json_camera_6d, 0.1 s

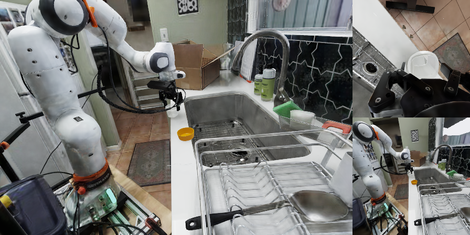R -23 -46 994, 12 89 44, -76 -20 61, 88. Camera 676, -13 -89 -44
{"arm": {"position": [-0.023, -0.046, 0.994], "rotation": [-0.635, 0.404, -0.658, -0.764, -0.201, 0.613], "gripper": 0.088}}

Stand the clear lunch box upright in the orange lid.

{"arm": {"position": [-0.023, -0.045, 0.991], "rotation": [-0.633, 0.409, -0.657, -0.763, -0.191, 0.617], "gripper": 0.088}}
